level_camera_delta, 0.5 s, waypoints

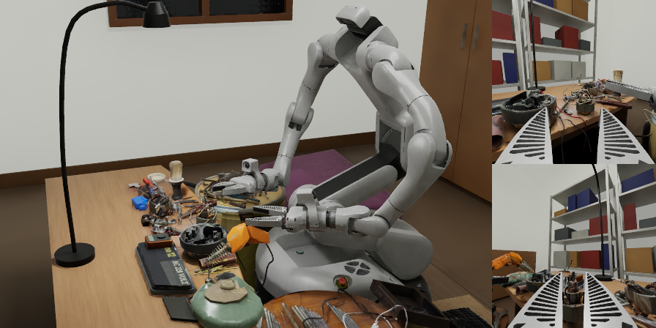R -90 755 1804, -56 -20 -80, -82 1 57, 37. L 24 780 1651, -96 7 26, 26 1 97, 89. Camera 864, 0 34 94, 100 0 0

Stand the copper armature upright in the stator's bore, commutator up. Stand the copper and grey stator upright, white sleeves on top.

R509498512501500500501 L500500500500500500501
